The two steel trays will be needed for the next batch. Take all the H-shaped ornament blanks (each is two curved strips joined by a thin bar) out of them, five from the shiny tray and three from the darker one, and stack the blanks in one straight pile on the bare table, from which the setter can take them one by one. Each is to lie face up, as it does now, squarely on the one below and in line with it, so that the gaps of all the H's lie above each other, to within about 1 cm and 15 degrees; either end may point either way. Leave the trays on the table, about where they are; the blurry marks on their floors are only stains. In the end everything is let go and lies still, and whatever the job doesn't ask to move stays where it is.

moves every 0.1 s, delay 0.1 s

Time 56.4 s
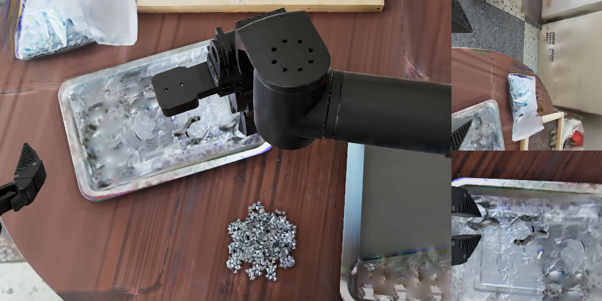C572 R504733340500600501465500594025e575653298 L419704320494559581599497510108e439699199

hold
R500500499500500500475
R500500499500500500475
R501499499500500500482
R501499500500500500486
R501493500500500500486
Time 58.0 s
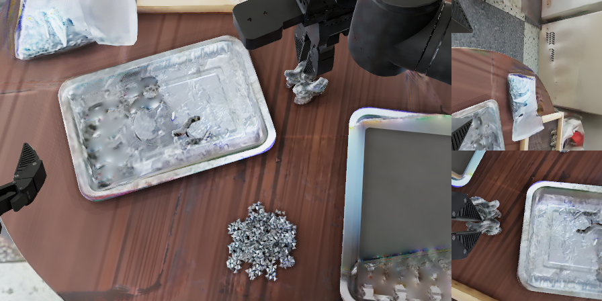C572 R530716356500600500461500592015e592641297 L419704320494559581599497510108e439699199

R519497514
R508497506
R503497503
R500497502
R499497501
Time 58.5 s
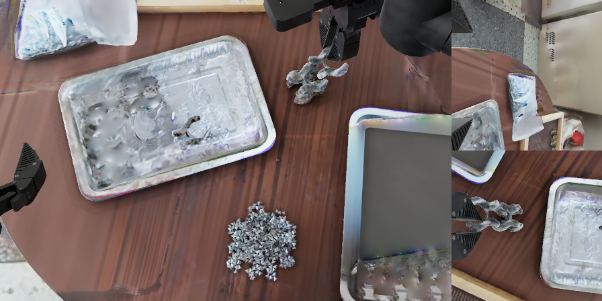C572 R537716361500600500461500592015e595639296 L419704320494559581599497510108e439699199

R499497501
R499497501
R500498501
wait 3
R494502498
R488504495
R483509493
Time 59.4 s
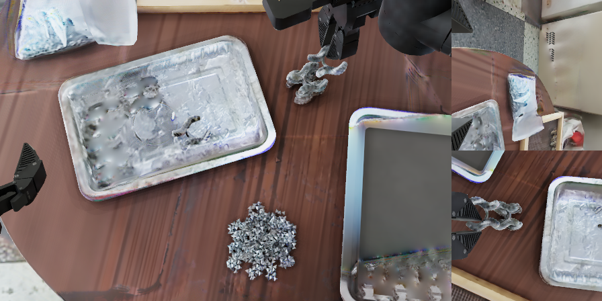C572 R536715361500600500461500592015e594640296 L419704320494559581599497510108e439699199

R484514492
R491515494
R497513497
R501511499
R500509499
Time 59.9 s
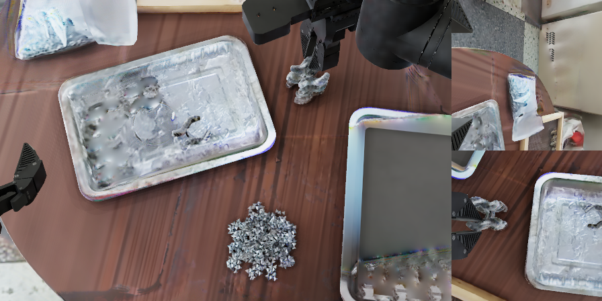C572 R531720359500600500461500592015e591642297 L419704320494559581599497510108e439699199

R500506499
R500504500
R500503500
R500502499
R500502499
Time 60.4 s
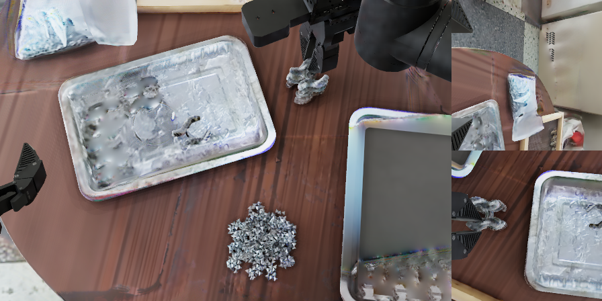C572 R530721359500600500461500592015e591643297 L419704320494559581599497510108e439699199

R501502499
hold
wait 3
R500500500500500500514
R500500500500500500512
R500493500500500500510
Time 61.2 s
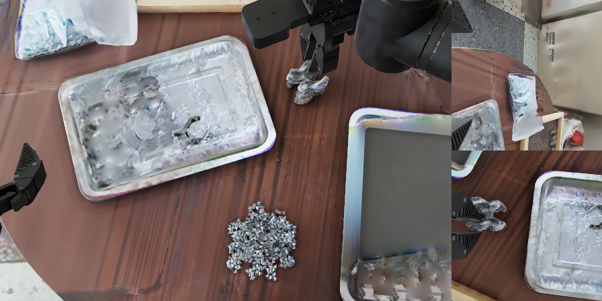C572 R531722358500600500461500592019e591643297 L419704320494559581599497510108e439699199

R500485500
R485479494501498500500
R470477487501497500500
R450490477500495501500
R441503472500494501500
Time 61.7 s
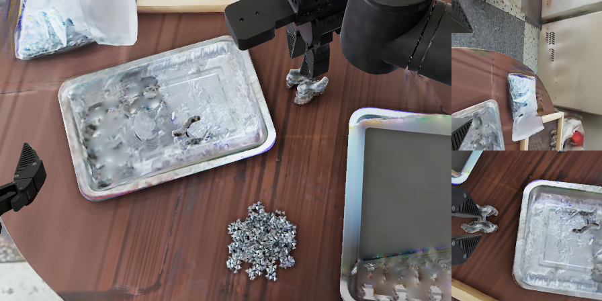C572 R523715354501600500459500591025e588641298 L419704320494559581599497510108e439699199

R438511468500494500500
R438512467500494500500
R444511470500495500500
R450510473499495500500
R466508482499497500500
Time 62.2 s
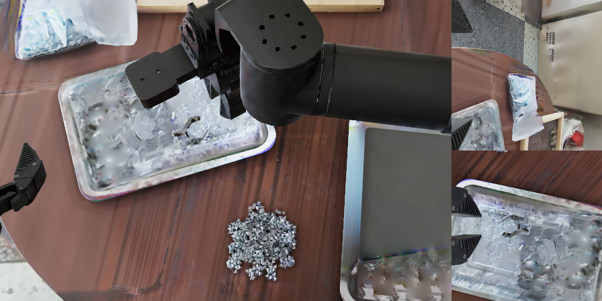C572 R494719340500600501450500587025e571646302 L419704320494559581599497510108e439699199

R478505489
R491502496e492495502
R497500498e497494502
R501498502
R500499502
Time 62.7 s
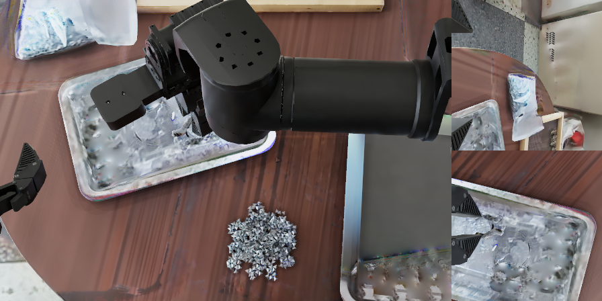C572 R486721335500600500448500586025e563646302 L419704320494559581599497510108e439699199

hold
hold
hold
hold
R493505496500500500526
R486512491500500500526
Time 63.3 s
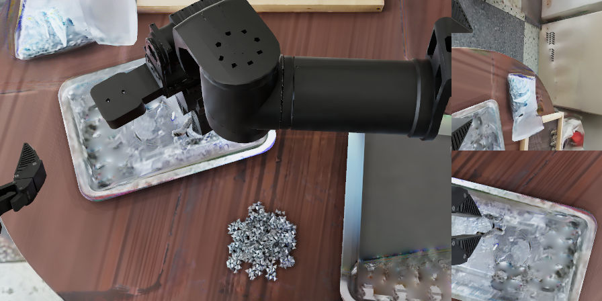C572 R486721336500600500449500586028e563646302 L419704320494559581599497510108e439699199

R484521488500500500520
R487527489500500500507
R494524493
R499519496
R501512499
